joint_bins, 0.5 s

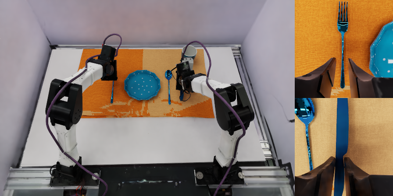R joints 20 112 71 -12 16 18, 447 -184 47, 64 -6 -77, -7 -100 2, 16. L joints -17 118 89 -27 -10 -14, 479 182 77, 57 1 -82, 0 -100 -1, 21. Camera -168 11 964, 51 -1 -86, -1 -100 1

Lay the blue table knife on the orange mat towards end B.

127 134 122 140 126 128 0 128 128 128 128 128 128 64
